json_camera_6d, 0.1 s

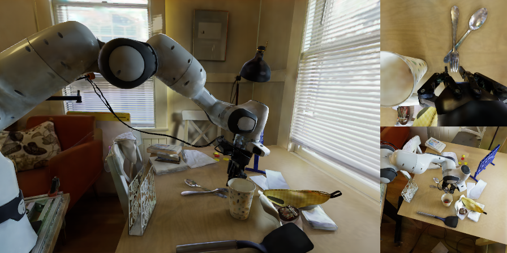R 163 242 741, -25 95 19, -8 -22 97, 41. Camera 428, 2 -98 -22
{"arm": {"position": [0.163, 0.242, 0.741], "rotation": [-0.964, -0.230, -0.134, -0.083, -0.217, 0.973], "gripper": 0.041}}

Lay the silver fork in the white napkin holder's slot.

{"arm": {"position": [0.163, 0.254, 0.749], "rotation": [-0.970, -0.210, -0.122, -0.074, -0.223, 0.972], "gripper": 0.042}}
